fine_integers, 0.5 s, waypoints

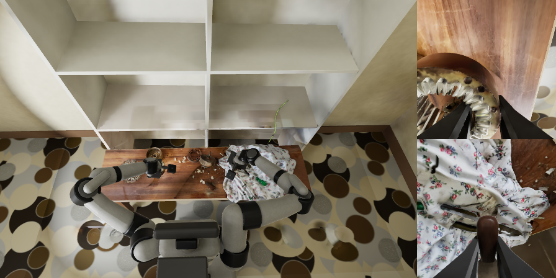R 416 -239 148, 14 -6 -99, 51 86 2, 17. L 387 205 131, 7 10 -99, -100 5 -6, 26. Camera -121 -45 1342, 51 -3 -86, -4 -100 1
41622,-23862,14764,7844,28845,-329,1728,38699,20510,13081,-20874,21869,403,2583

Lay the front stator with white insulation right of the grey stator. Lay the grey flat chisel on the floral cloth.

42910,-27122,15031,6826,28858,-233,0,39095,20757,11373,-21234,21732,429,0
